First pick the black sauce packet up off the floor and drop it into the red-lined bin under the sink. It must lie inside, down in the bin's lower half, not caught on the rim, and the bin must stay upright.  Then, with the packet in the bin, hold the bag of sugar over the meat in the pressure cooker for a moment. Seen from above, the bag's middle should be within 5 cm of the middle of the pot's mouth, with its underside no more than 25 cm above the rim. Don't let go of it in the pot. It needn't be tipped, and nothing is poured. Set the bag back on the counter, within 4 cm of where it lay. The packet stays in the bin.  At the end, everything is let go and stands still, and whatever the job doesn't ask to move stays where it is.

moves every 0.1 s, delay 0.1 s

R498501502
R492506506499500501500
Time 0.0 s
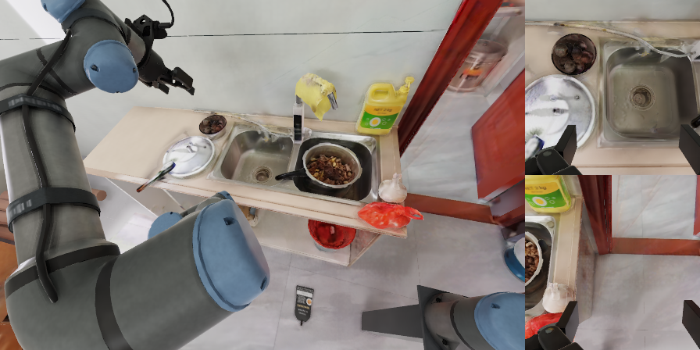C554 R644587336513588545597499476087 L425588396514588545596498473087

R483512512498500502500
R473520519497500503500
R463526524497500504500
R453532526496500504500
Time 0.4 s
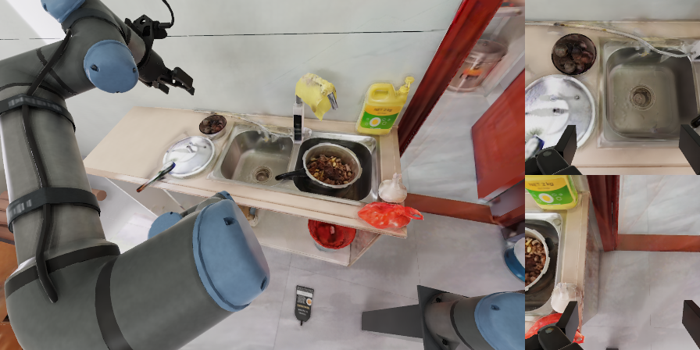C554 R637592340510590543597501476087 L425588396514588545596498473087

R443537526495500504500
R433543524494500504500
R425548520494500504500
R418552513494501503500
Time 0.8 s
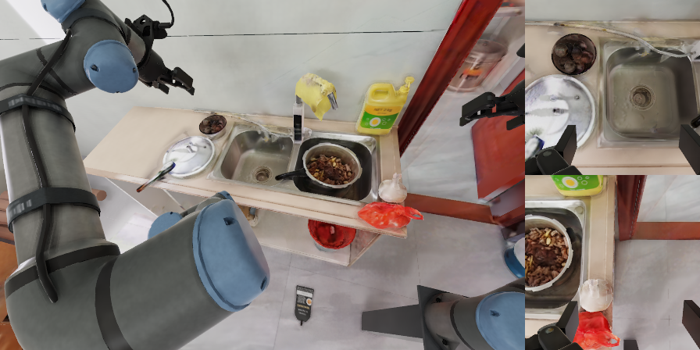C554 R616606349505593537597504476087 L425588396514588545596498473087

R413555505493501501500
R409558495493501500500
R408559484494501499500
R409561473495501499500
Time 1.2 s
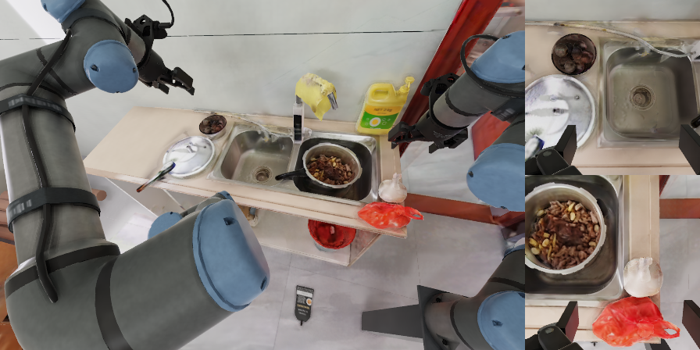C554 R584627350504596529596504474087 L425588396514588545596498473087

R412561463496501498500
R418561453498501497500
R426560445499501496500
R435558439501501495500
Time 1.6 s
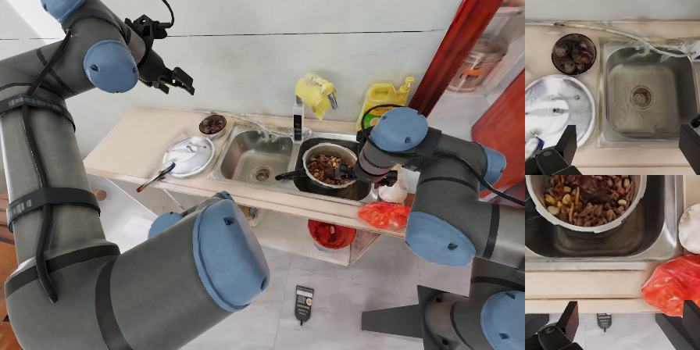C554 R552649336507597524596500473087 L425588396514588545596498473087

R445556435502501495500
R455553433504500496500
R466549434504500497500
R475545436505500497500
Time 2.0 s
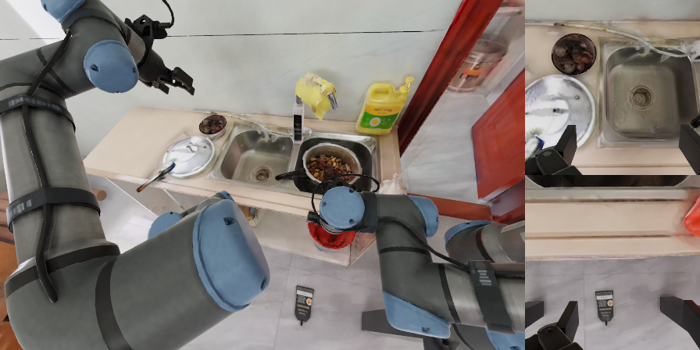C554 R533669313513595527596495472087 L425588396514588545596498473087

R482541440506500498500
R489537444507499499500
R494533451507499500500
R498528457507499500500
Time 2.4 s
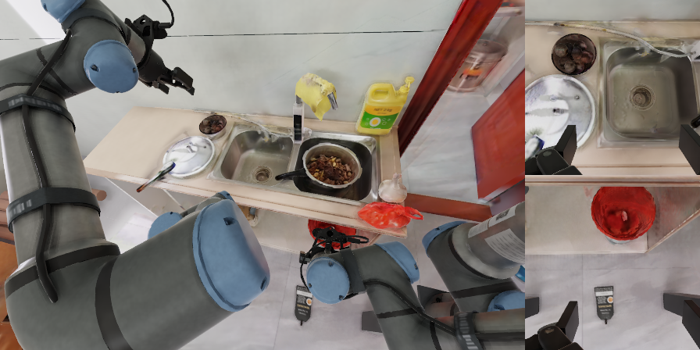C554 R526683293515593533596495472087 L425588396514588545596498473087

R501524464506499501500
R502519470505499501500
R503515477504499501500
R502510484504499501500
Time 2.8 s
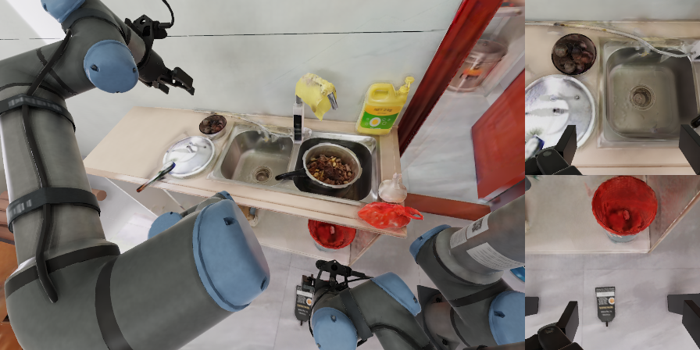C554 R526692278513590541596498473087 L425588396514588545596498473087

R502506491
R501503496
R500501499
hold
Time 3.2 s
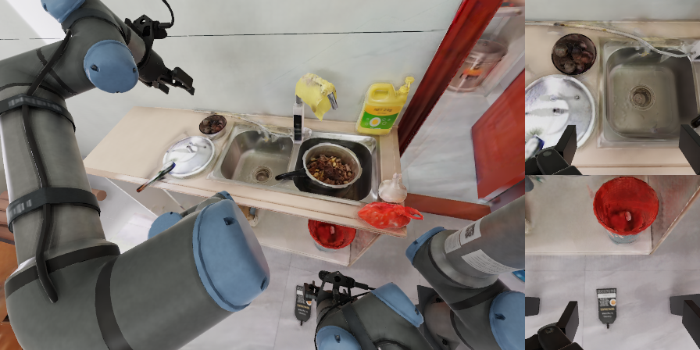C554 R527694275512589544596500473087 L425588396514588545596498473087

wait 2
R498501499
R493502496
R486505491498501500500
R477509486497501500500
R469514482495501500500
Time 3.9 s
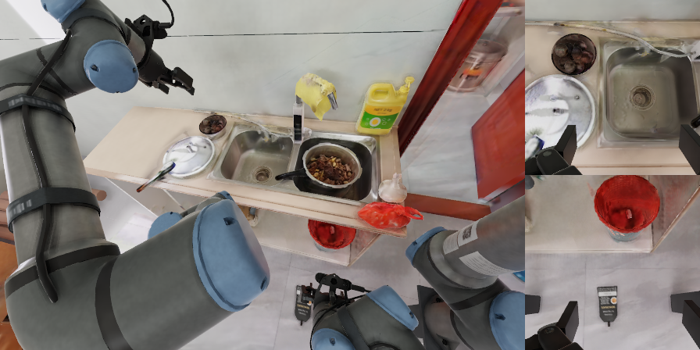C554 R524696273512590543596499473087 L425588396514588545596498473087

R462519478495500500500
R457525475494501500500
R452532473494501500500
R447539472493501500500
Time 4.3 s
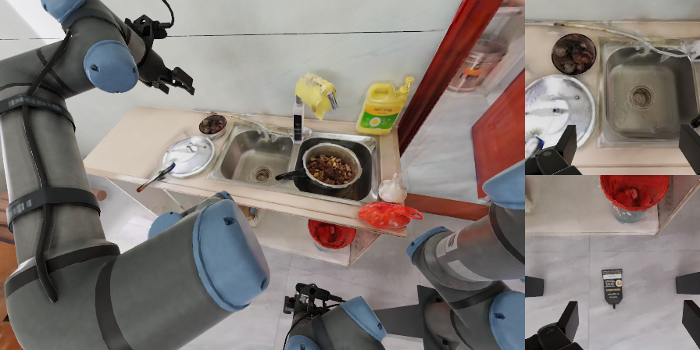C554 R510703264513592536596498472087 L425588396514588545596498473087

R444548471493501501500
R443557472492501501500
R443566473491501501500
R444575475491501501500
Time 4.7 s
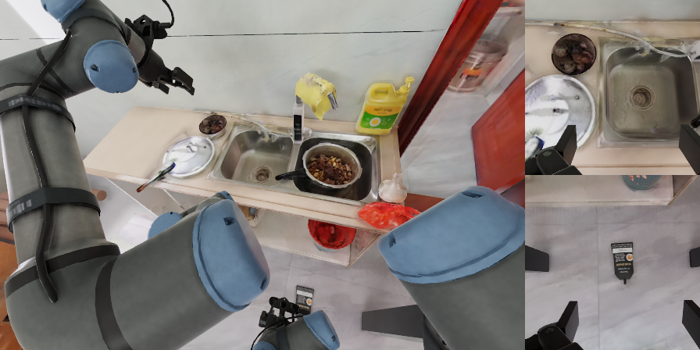C554 R489721254512595527596496471087 L425588396514588545596498473087

R447584477491501501500
R453592480491500502500
R459600484490500502500
R468606488490500502500
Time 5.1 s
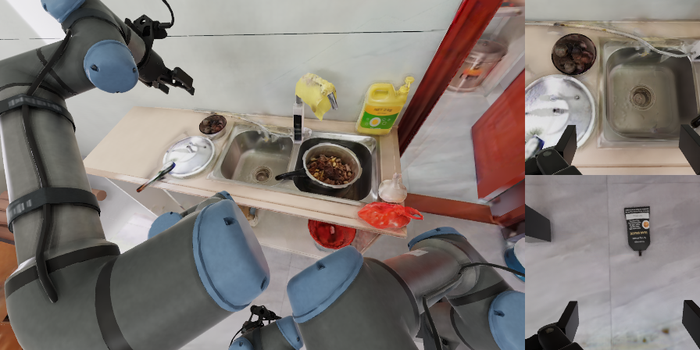C554 R470752245510598516596494471087 L425588396514588545596498473087

R476610492490500502500
R485611494490500503500
R496612498490499503500
R506611501491499503500
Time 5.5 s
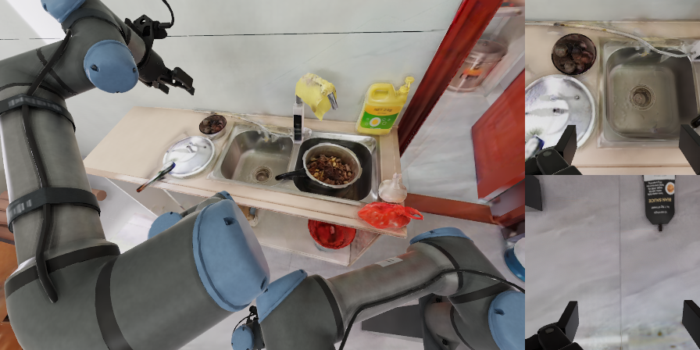C554 R461792242507600503596494472087 L425588396514588545596498473087

R517608504491499503500
R525603505491500504500
R534597507492499504500
R540590508493499503500
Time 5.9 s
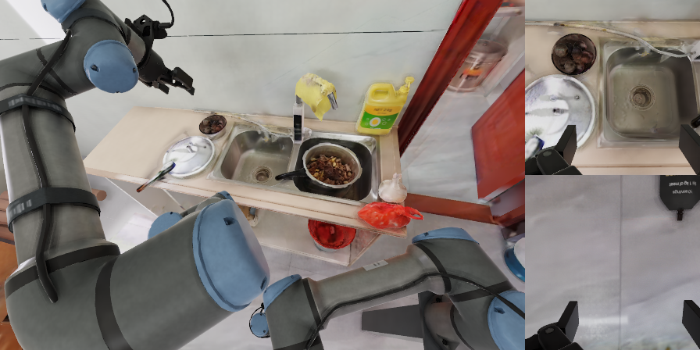C554 R467831243502600491596495474087 L425588396514588545596498473087

R545581509493499503500
R547572509493499503500
R549563508494499503500
R548555507495499503500
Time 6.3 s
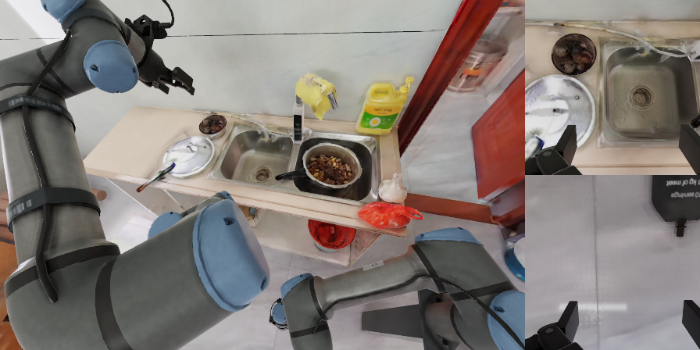C554 R483860246498598482597497475087 L425588396514588545596498473087

R545545507495499503500
R540536506496499503500
R533527504497499502500
R525519503
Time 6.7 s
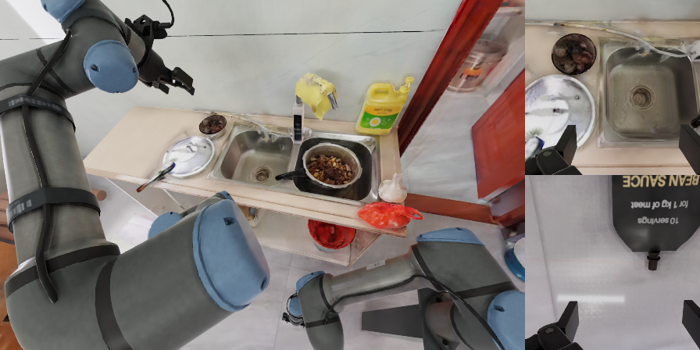C554 R499876248495597477597499477087 L425588396514588545596498473087

R515511502498500501500
R507505501
R502502500
hold
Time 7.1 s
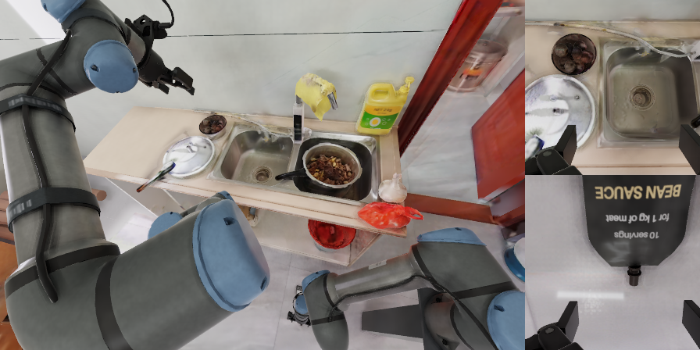C554 R504880249494597475597500477087 L425588396514588545596498473087

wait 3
R500507498
R502523494
R505536491
R507533492
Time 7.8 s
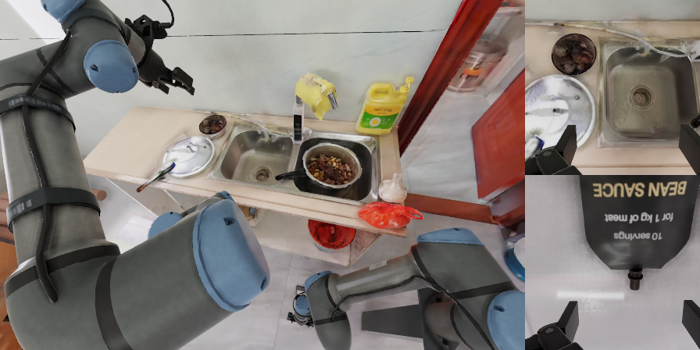C554 R504885248494596474597500477087 L425588396514588545596498473087

R504517496
R501504499
hold
hold
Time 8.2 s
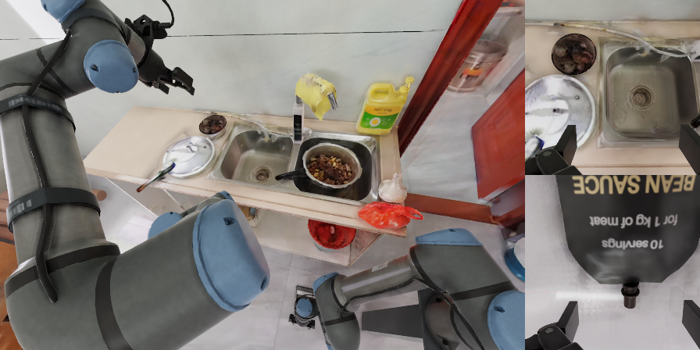C554 R505892246494596475597500477087 L425588396514588545596498473087

hold
hold
R499499500500500500460
R499499500500500500460
R499499500500500500460
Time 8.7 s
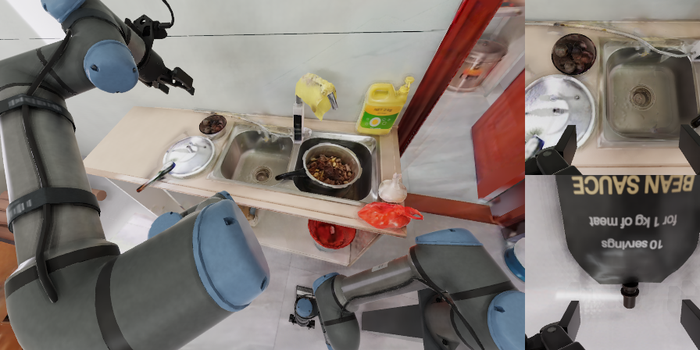C554 R506891246494597475597500477076 L425588396514588545596498473087

R500500500500500500460
R500500500500500500460
R500500500500500500460
R500500500500500500473
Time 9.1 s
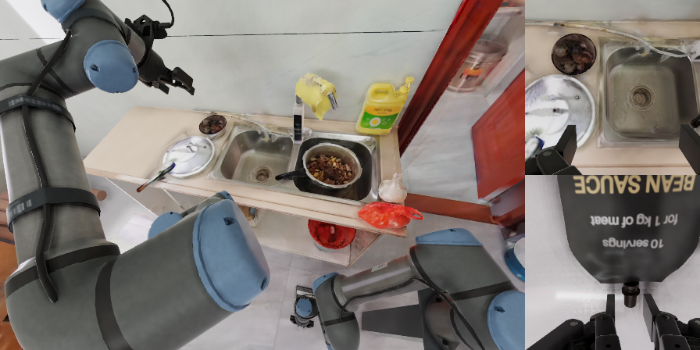C554 R505891246494597475597500477026 L425588396514588545596498473087

R500500500500500500488
R500500500500500500488
R500500500500500500488
R502487505503501499490
R504475511506501498490
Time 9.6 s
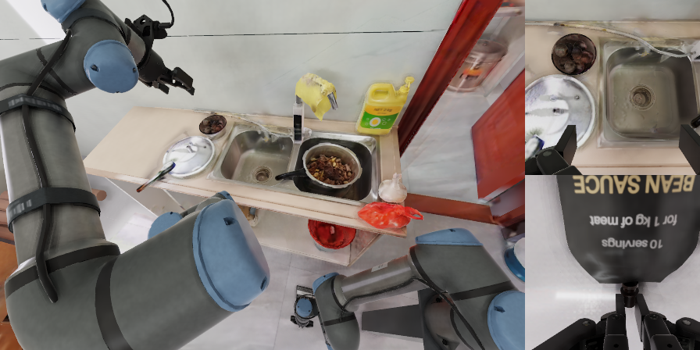C554 R505891246494597475597500477012 L425588396514588545596498473087

R506457519510502496490
R508450524511502495490
R510445529513503495490
R510447531514503495490
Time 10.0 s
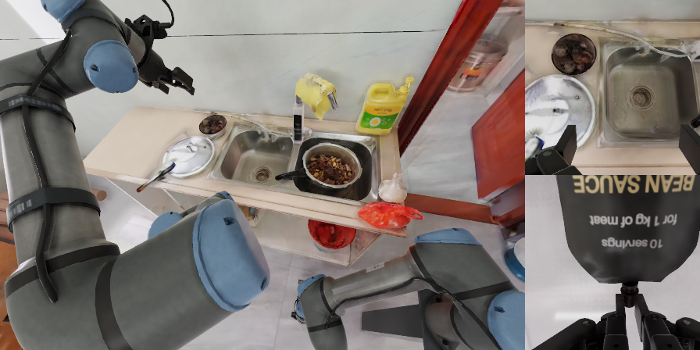C554 R508876254499599487597498474012 L425588396514588545596498473087

R512449534515504495490
R513450536515504494490
R515453539515503494490
R516455541516503494490
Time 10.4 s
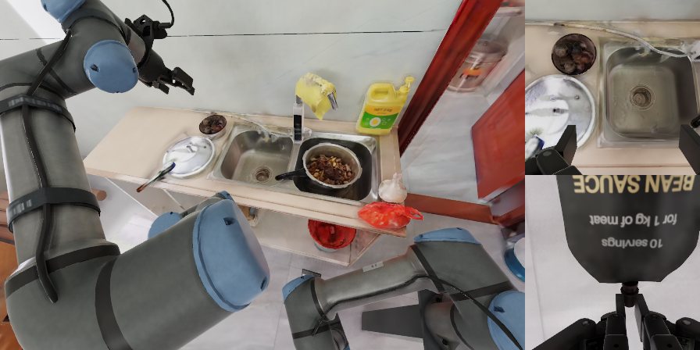C554 R513860265504600503595497470012 L425588396514588545596498473087

R516457542517503494490
R517457543517504494490
R517457544516504494490
R518457544516504494490
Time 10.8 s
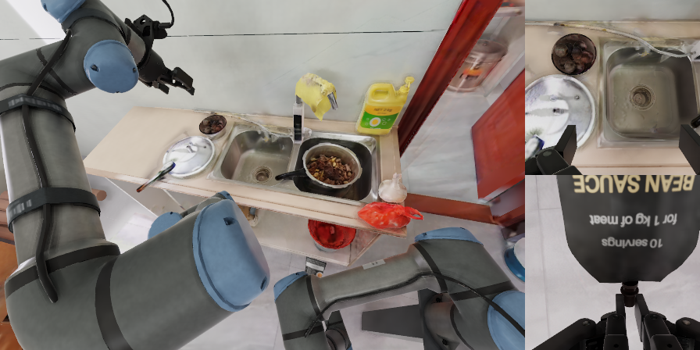C554 R520842282514596526593496465011 L425588396514588545596498473087

R518457543517504494490
R518456543517504493490
R517456543516504494490
R517456544516504494490
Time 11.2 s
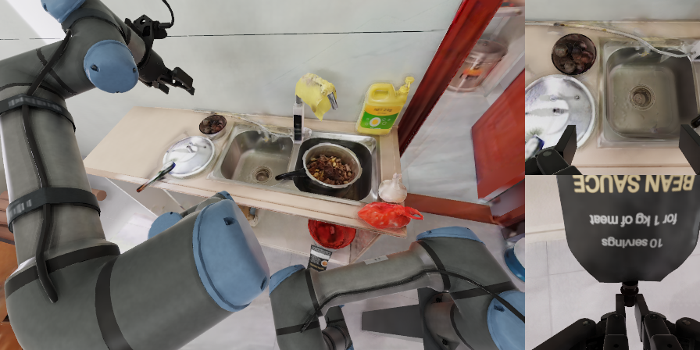C554 R526826298523586545591497459011 L425588396514588545596498473087

R518457544517504494490
R518457543517504493490
R518457543516503493490
R518456543516503494490
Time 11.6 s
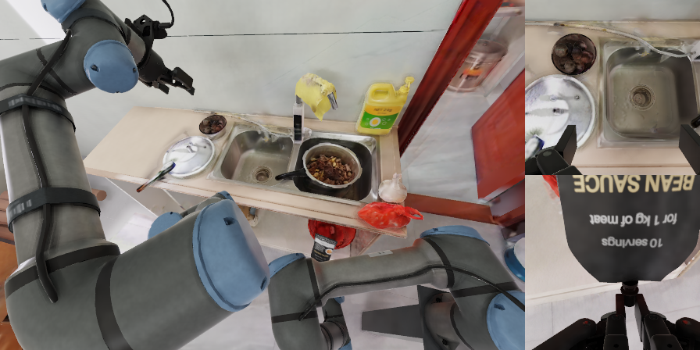C554 R533810314532573560589498454011 L425588396514588545596498473087

R511472527510502496490
R504488511505501499490
hold
hold
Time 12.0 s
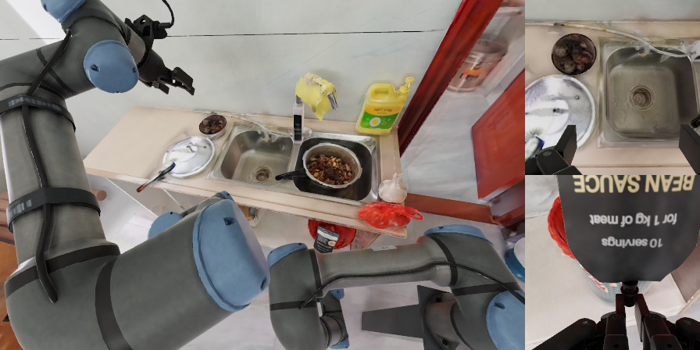C554 R537801323537564567588500452011 L425588396514588545596498473087

hold
hold
R503502507
R508507524498500500490
R517512548
